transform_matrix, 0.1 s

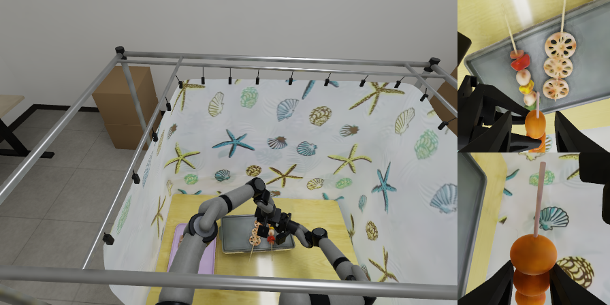R 482 -170 210, 48 86 -17, 28 4 96, 29. L 425 -146 264, -2 -9 -100, 27 96 -9, 34. Camera -65 16 1212, 69 2 -72, 6 -100 2
right matrix: -0.833 0.280 0.476 0.482 0.505 0.037 0.862 -0.170 0.224 0.959 -0.172 0.210; gripper: 0.029
left matrix: -0.961 0.275 -0.022 0.425 0.276 0.957 -0.087 -0.146 -0.003 -0.090 -0.996 0.264; gripper: 0.034

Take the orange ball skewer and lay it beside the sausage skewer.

right matrix: -0.815 0.281 0.506 0.483 0.517 -0.041 0.855 -0.167 0.261 0.959 -0.112 0.210; gripper: 0.018
